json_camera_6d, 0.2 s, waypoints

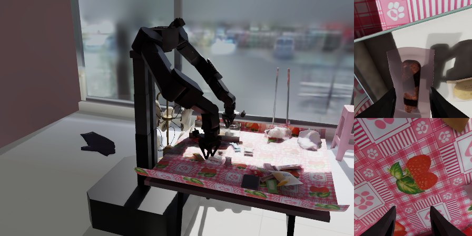R 154 179 1496, -1 93 35, 71 -24 66, 42. L 335 45 2021, 1 93 36, -46 33 -82, 41. Base. Camera 778, 0 -94 -34
{"right": {"position": [0.154, 0.179, 1.496], "rotation": [-0.706, -0.258, 0.659, 0.708, -0.244, 0.663], "gripper": 0.042}, "left": {"position": [0.335, 0.045, 2.021], "rotation": [0.887, 0.155, -0.434, -0.461, 0.328, -0.825], "gripper": 0.041}, "base": [0.000, 0.000, 0.000]}

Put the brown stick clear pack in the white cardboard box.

{"right": {"position": [0.155, 0.179, 1.496], "rotation": [-0.710, -0.256, 0.657, 0.705, -0.249, 0.664], "gripper": 0.042}, "left": {"position": [0.335, 0.059, 2.025], "rotation": [0.884, 0.158, -0.439, -0.467, 0.319, -0.825], "gripper": 0.035}, "base": [0.000, 0.000, 0.000]}
